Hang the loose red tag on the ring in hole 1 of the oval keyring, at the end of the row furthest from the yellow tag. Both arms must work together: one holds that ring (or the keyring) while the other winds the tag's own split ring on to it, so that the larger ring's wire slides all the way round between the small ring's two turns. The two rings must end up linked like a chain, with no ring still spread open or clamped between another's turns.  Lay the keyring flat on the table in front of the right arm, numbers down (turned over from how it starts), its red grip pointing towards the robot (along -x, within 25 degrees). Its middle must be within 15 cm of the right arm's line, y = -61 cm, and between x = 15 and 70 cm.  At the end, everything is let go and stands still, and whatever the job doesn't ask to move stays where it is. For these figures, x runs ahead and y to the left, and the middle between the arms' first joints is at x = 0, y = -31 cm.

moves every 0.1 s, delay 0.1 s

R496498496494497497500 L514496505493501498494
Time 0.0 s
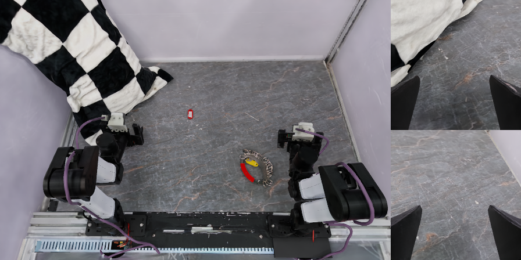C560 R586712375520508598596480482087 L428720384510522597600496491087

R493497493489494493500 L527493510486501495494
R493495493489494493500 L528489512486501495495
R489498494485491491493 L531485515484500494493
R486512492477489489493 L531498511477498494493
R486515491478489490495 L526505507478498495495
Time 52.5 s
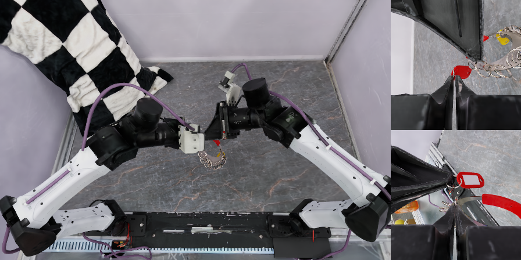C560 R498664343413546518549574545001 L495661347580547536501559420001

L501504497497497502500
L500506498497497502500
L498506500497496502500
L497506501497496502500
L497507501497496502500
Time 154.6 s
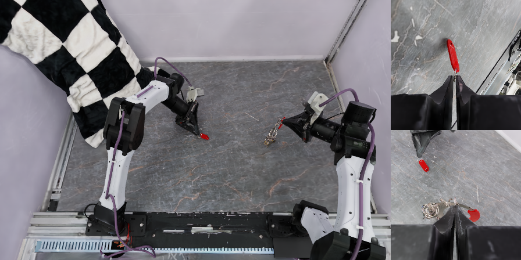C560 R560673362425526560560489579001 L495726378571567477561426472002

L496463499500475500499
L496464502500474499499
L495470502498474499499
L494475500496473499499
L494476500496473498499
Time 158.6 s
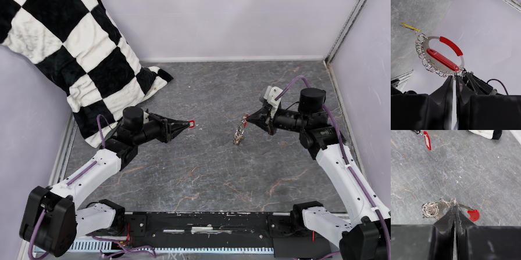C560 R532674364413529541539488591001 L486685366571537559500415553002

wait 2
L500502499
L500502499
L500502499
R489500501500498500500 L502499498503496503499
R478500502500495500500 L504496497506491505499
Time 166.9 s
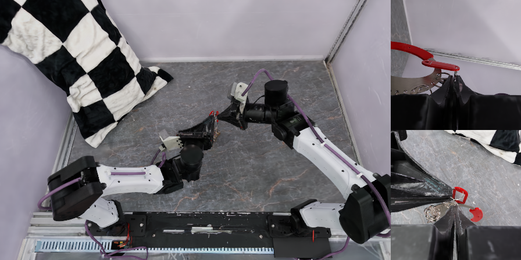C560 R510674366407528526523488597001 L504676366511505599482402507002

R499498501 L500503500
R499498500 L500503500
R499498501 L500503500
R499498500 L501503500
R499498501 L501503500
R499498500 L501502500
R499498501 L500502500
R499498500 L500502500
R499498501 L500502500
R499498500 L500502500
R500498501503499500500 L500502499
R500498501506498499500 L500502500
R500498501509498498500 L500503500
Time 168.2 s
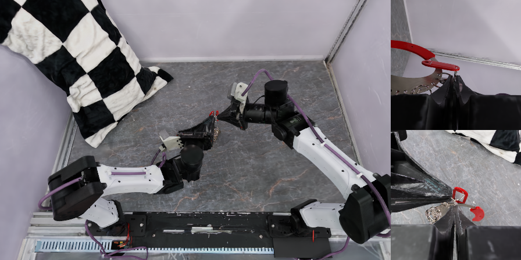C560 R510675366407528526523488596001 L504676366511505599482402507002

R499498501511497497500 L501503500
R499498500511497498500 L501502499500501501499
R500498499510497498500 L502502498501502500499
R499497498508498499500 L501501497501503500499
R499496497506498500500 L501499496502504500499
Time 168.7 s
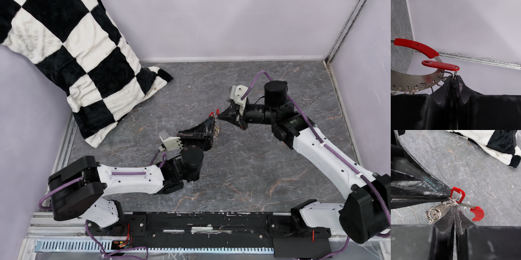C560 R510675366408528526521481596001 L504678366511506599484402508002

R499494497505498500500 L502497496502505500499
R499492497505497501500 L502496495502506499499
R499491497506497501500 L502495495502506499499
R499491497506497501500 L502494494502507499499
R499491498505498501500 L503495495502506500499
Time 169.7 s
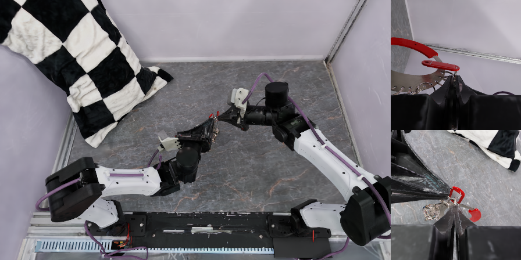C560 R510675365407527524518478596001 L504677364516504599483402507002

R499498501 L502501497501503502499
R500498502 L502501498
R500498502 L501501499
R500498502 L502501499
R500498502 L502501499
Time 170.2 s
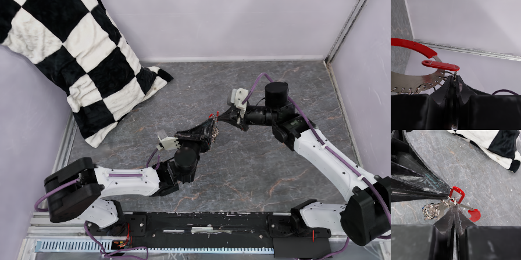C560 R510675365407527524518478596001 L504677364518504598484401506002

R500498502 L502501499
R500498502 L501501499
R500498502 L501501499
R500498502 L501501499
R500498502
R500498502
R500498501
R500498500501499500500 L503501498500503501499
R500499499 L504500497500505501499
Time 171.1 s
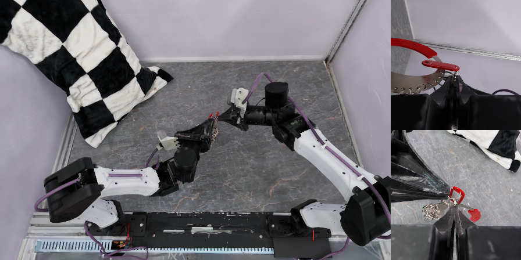C560 R510675365407527524518478596001 L504677364518503598484401506002

R500499498501498500500 L504499495501508502499
R500499497501497500500 L505499494502510502499
R500499496501496500500 L505499493503512503499
R500499495502495500500 L506498492503512503499
R500500494502495500500 L506499491503513503499
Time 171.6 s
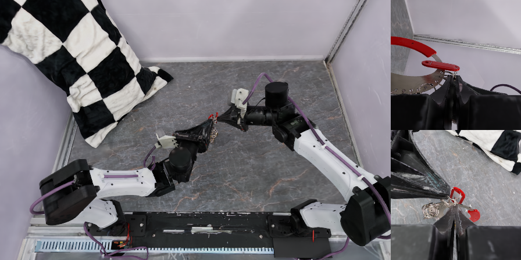C560 R510674364406526521516479596001 L503677363524502597485401506002

R501500493501495500500 L506499491503513504499
R502501493501495500500 L507500490503513503499
R502502493501495499500 L507500490503513504499
R503502493501495499500 L507501490503513504499
R503503493500496499500 L507502490503513504499
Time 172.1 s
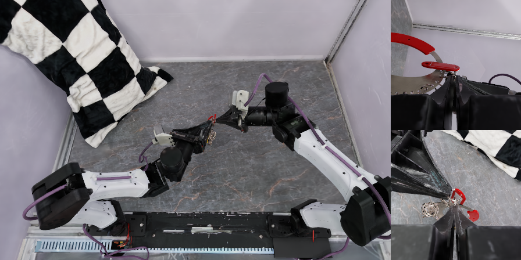C560 R509673362404524516511477597001 L503676361535500594488401504002

R503503493499496499500 L508502490503513504499
R504504493499496499500 L508503489503513504499
R504505492499496498500 L507503488503514505499
R504505490500495498500 L507503487504514505499
R504506491500496498500 L506504487504513505499
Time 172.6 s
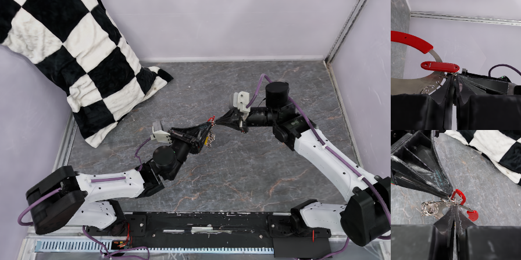C560 R508673360403523511506477597001 L503675360544497590490401502002

R504506492500496498500 L506504488503512505499
R504507494499497498500 L506505490502510505499
R504507495499498497500 L505506491501508505499
R504508496498499497500 L506507493500507504499
R505508497498500497500 L506507493500506504499
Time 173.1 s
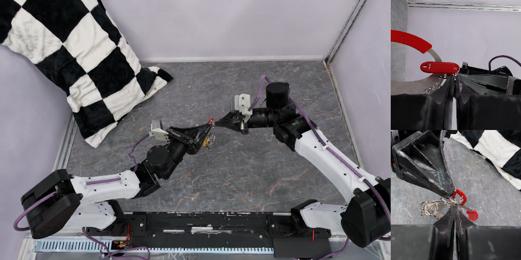C560 R508672357403522507501475597001 L502674358551495586492400499002

R505508498498501497500 L506507494500505503499
R505508499498501497500 L505507494500505503499
R504508499498501497500 L505507495499504503499
R504507500498501497500 L505506496499504502499
R503506501 L504504497499503502499
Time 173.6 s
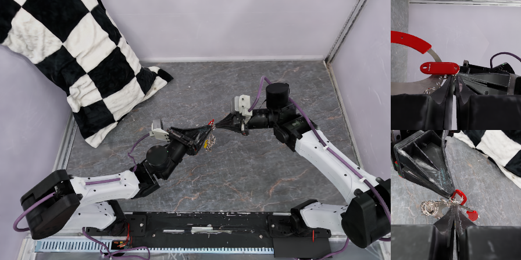C560 R508673357403523506501476597001 L503675357553495585494400499002

R502504502 L503502498
R502501502 L502501499
R501500503
R500499503
R500498503 L500498500
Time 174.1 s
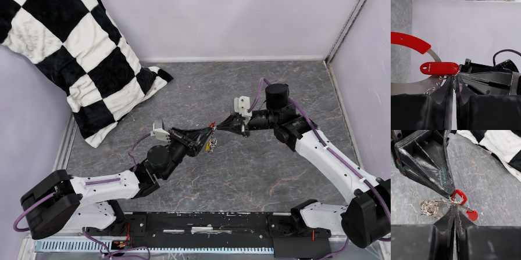C560 R509674356403525506500478598001 L504676356555497583496400500002

R500498503 L500498500
R500498503 L500498500
R500498503 L500498500
R500498503 L500498500
R500498503 L500498500
R500498502 L500498500
R499498500501499501500 L501498497501502500499
R499498498501498501500 L501498495502504501499
R499498495502496501500 L501498492504508502499
R498499493502495501500 L501498489505510502499
R498499491503494501500 L500498486506512503499
R498499490503493501500 L500499484506513503499
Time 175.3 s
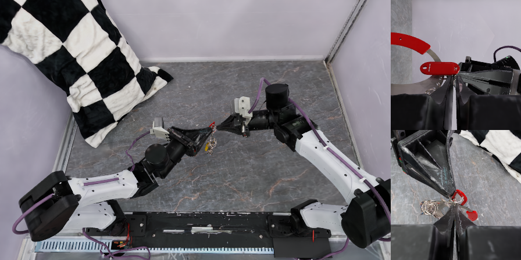C560 R509674355403524504498477597001 L504676356559497581497400498002

R497500488503493501500 L500500482507513504499
R498501487504493500500 L500501481507514504499
R498502487504493500500 L500501481507514505499
R498502486505493500500 L500502481507514505499
R497502486505493500500 L500503481507514506499
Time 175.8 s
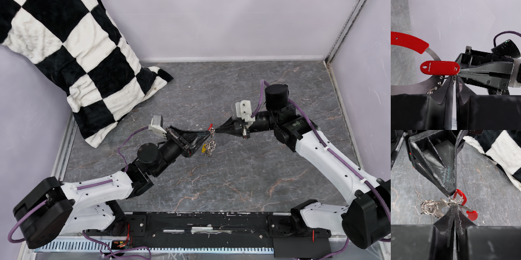C560 R508673352402522497491473596001 L503675352568494573501400490002

R497503485504492500500 L500504481507514506499
R497505485504492499500 L501505481507514507499
R497506484504492499500 L501505481507514507499
R497506483505492499500 L501504482508514507499
R497504483505492499500 L501504481509514506499
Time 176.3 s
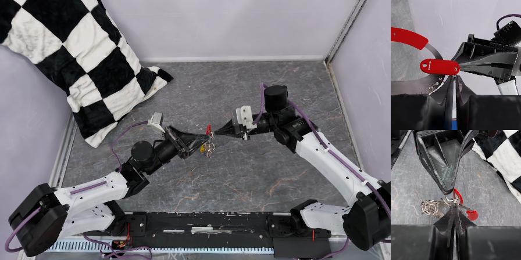C560 R507672349403521493485466593001 L502674349577493564506402482002

R497504482505492499500 L501504481509515507499
R497505482505491499500 L501504480509515508499
R497504484503492500500 L501504483506512506499
R498503485504492500500 L501503484506511506499
R498502486504493500500 L502501486506511505499
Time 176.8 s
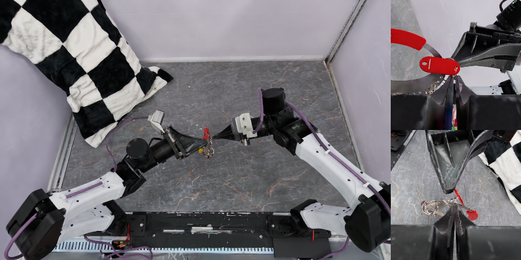C560 R506673346403523488479459589001 L501675345584494554511405471002

R498501487504494500500 L501499488505509505499
R499500488503494501500 L501496490504508504499
R499499490502495501500 L501496492503506502499
R499500491501496501500 L501497494502505501499
R499501492 L501498495501504500499
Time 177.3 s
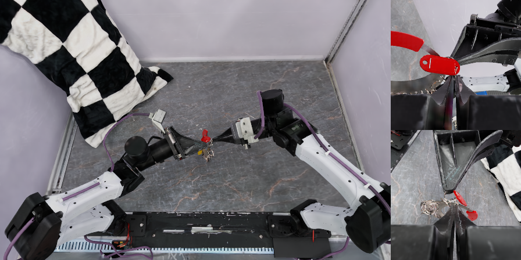C560 R506673343404523484475456586001 L501675343588495548514407465002

R500501493 L501498495500503500499
R500501493 L501498495500503500499
R500501493 L501498496
R500501494 L501498496
R500501494 L501498496
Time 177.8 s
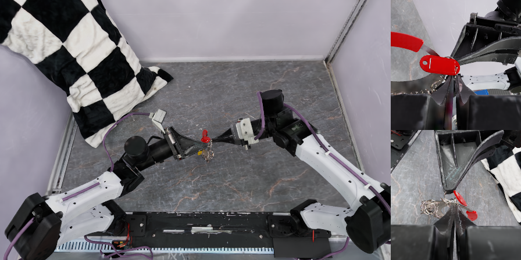C560 R506673343404523484475455586001 L501675342588495547514408464002

R500502495 L501498497
R499502496 L501498498
R499502497 L501498498
R499501498 L501498499
R499501498 L500498499
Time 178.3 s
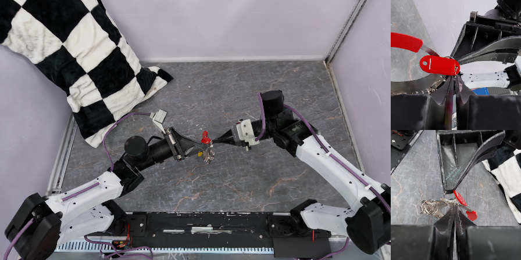C560 R506673342404523483474455585001 L501675342589496546514408464002

R499500498 L500498500
L500498500
L500498500
L500498501
L500498501
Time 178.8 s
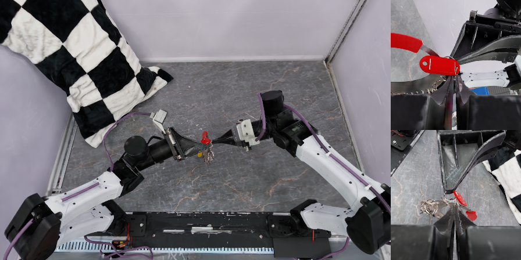C560 R506673342404522483474455585001 L501675341589496545514408464002

L500498501
hold
L500498501
R500501499501500499500 L500499499501502501499
R500501498502499499500 L501500497502504502499
R500501497504497499500 L500501495505507505499
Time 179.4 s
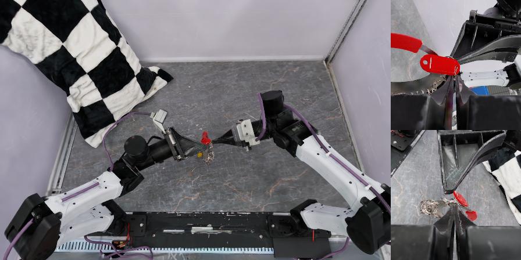C560 R506673342404522482474455585001 L501675341590496544514407465002

R500501495506496499500 L500501493507509506499
R500500494507496499500 L500500493510510508499
R500500493507496499500 L500500492511510509499
R500499493507496499500 L500499493511510509499
R500498493507496499500 L500498493511510508499
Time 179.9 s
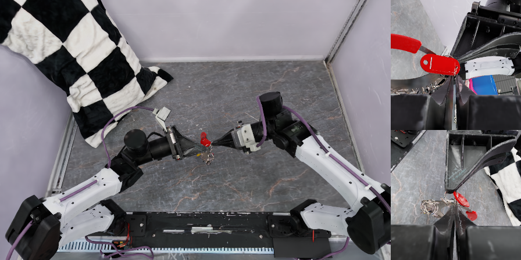C560 R506674340405523480470449581001 L501675340594502535517410460002

R500497494506496499500 L499497493511509507499
R500497494505496498500 L499497494510509507499
R501497495504496498500 L499496495509509506499
R501497496504496498500 L500496497509509506499
R501499497503497498500 L500498498508508506499
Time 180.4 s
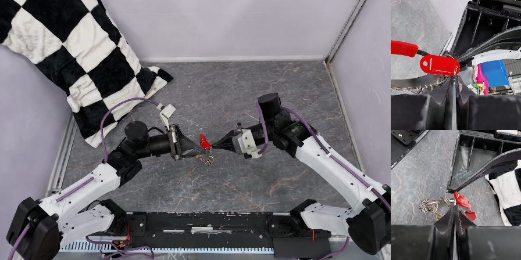C560 R505673338406525476466443575001 L501674338596509525520415451002

R501500497502497497500 L500499498507508506499
R500500498501497497500 L499499499506507506499
R500500499501497497500 L499499500506506506499
R500501500500497497500 L499500501506505505499
R500502500500498497500 L499500501506504505499
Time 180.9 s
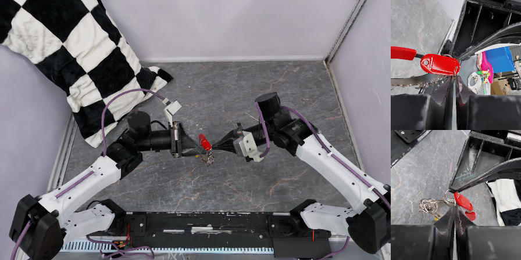C560 R506673337407527474463440571001 L501674337598515515521418446002

R500502500499498498500 L499499502505503504499
L500497503505502503499
L500497504505501501499
L500497504505500500499
L500497504505499499499
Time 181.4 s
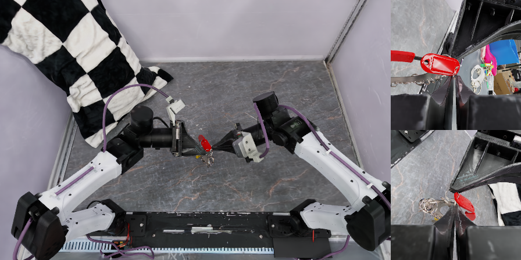C560 R505673336408529472460440569001 L501674336598519510522420444002

L500496504504499499499
L500496504504498499499
L500496504504498499499
L500496504504498499499
L500496504503498499499
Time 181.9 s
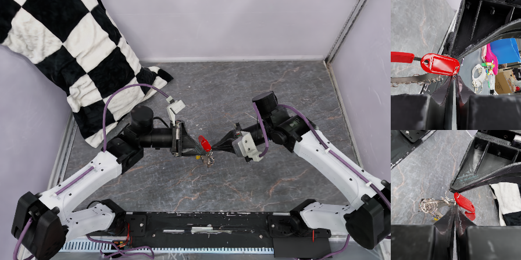C560 R505673336409529471460441570001 L501674336598520510522421443002

L500496504503498499499
L500496504502498499499
L500496503502498499499
L500497503
L500497503
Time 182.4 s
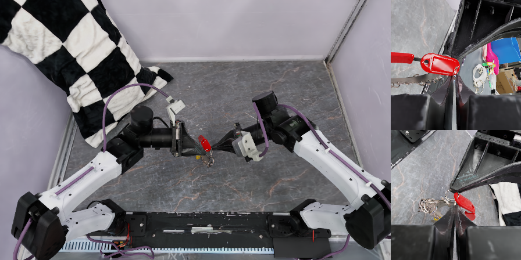C560 R505673336409529471460441570001 L501674336598519510522421442002

L500498503
L500498503
L500499503
L500499503
L500499503
L500499502
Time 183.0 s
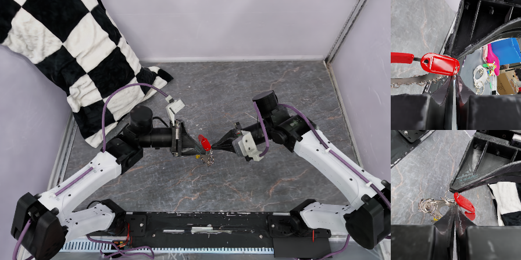C560 R505672337408528472460440569001 L501673337598519511522422441002

R500502499
R500502499
R500502499 L500500501500499500514
R500502499 L500499501500499500510
R500502499 L500499501500500500508
R501504496498499498500
R501505494496499497500
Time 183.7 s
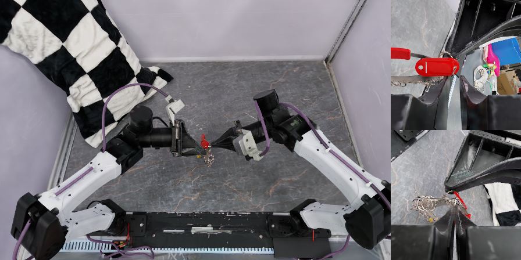C560 R505671338408528473462437568001 L501674337598519511522422441012

R501506494496499497500
R501506494496499497500 L497498501
R502507496496500497500 L495498501
R501505497497500498500 L491497500
R500503498 L489496500
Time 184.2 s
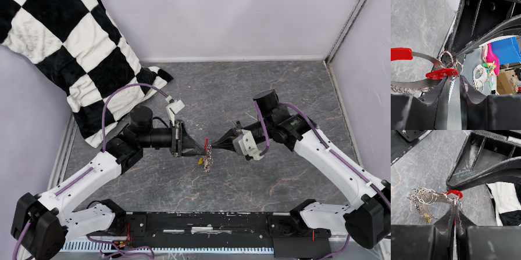C560 R506672337408528472460440569001 L501674336598519511522422442012

R500502499 L489496500
L489498499
L490499499
L489500500
L489500500
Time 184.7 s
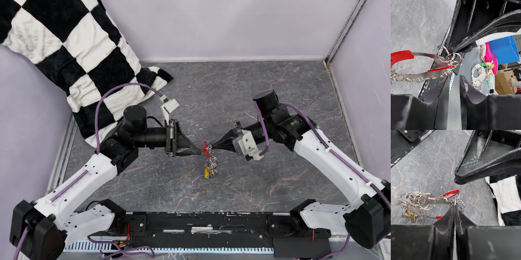C560 R506672337408529472460440570001 L497672336598518511521421442012

L492501500
L495502500
L498502500
L498502501
L498502501
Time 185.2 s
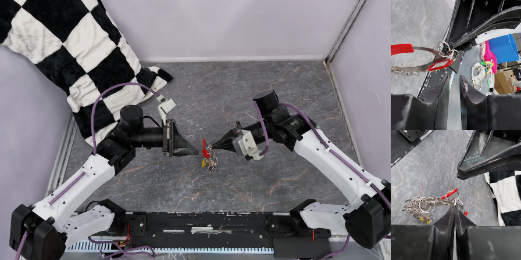C560 R506672337408529472460440570001 L496672336598518511521421442012

L498501501
L498501501
hold
hold
hold
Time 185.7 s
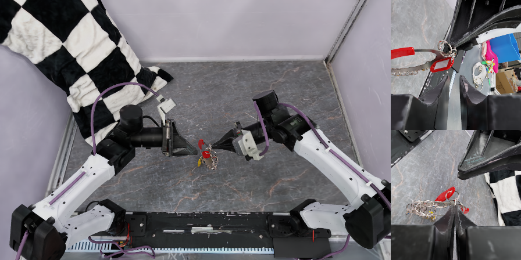C560 R506672337408529472460440570001 L495672336598519511521422441012

hold
hold
hold
hold
hold
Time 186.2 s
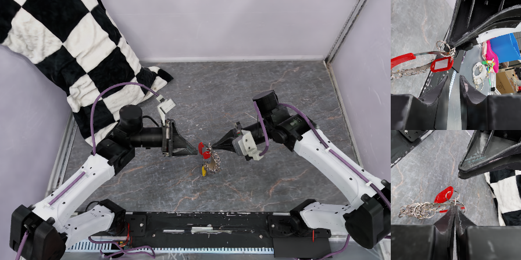C560 R506673337408529472460441570001 L495672336598519511521422441012

hold
hold
hold
hold
hold
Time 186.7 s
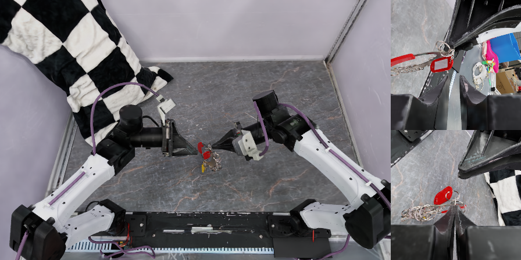C560 R506673337408529472460440570001 L495672336598519511521422441012

hold
hold
hold
hold
hold
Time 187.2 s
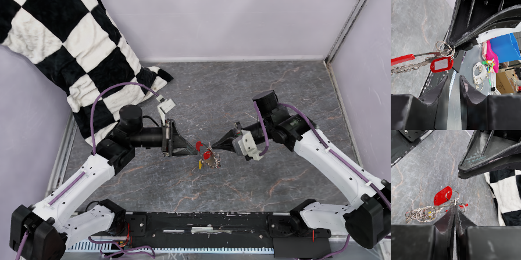C560 R506673337408529472460441570001 L495672336598519511521422441012

hold
hold
hold
hold
hold
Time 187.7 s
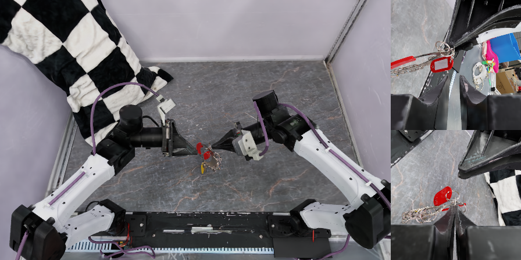C560 R506673337408529472460441570001 L495672336598519511521422441012

hold
hold
hold
hold
hold
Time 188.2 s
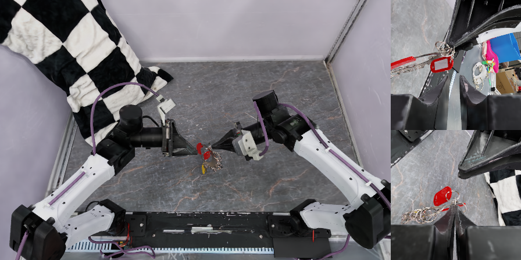C560 R506673337408529472460441570001 L495672336598519511521422441012

hold
hold
hold
hold
hold
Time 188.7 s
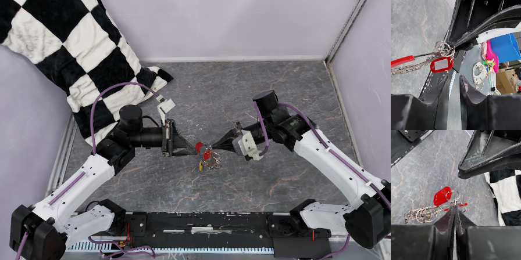C560 R506673337408529472460441570001 L495672336598519511521422441012

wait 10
R500499501 L500499501500498497500
R500499501499501500500 L500497502501497495500
R500499502498502501500 L500497503500496492500
R499498503497503501500 L499494504501494490500
R500498503497504501500 L499494505501493488500
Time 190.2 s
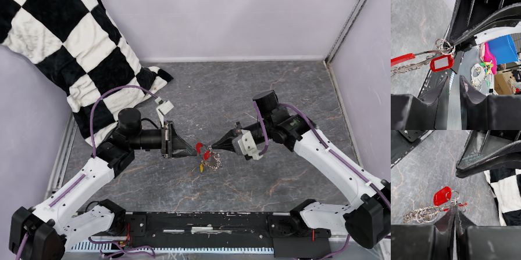C560 R505673337408529472460442571001 L495673335598516512520420443012

R500496504497504502500 L499493505501492487500
R501495503497505502500 L499492507501491487500
R501493503498505503500 L499491508500491486500
R502492504498505502500 L498490508500491486500
R502491506498505502500 L498490508499490486500
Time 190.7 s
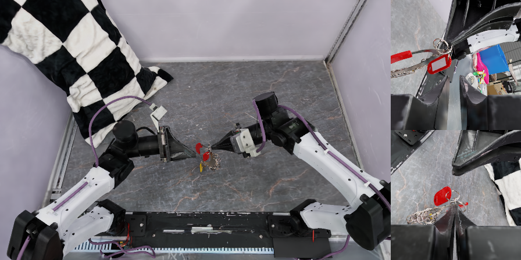C560 R505674337407527474463447576001 L494674335598504518514417446012

R502493508496506501500 L498489509498490486500
R502494508495506501500 L498489510498490485500
R503495509494506501500 L499490510496489484500
R503496510494507501500 L499492510495489484500
R504496512493508501500 L499492511493487483500
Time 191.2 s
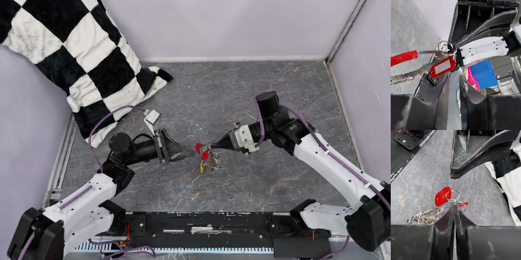C560 R505673338406525476467453582001 L493675336596493528507412452012

R504497513492509501500 L499490510493487482500
R504496515491509500500 L499490511492486481500
R505496517491510500500 L499489512491486480500
R505496518490511500500 L499490514489485481500
R505497520490512499500 L499489515488484481500
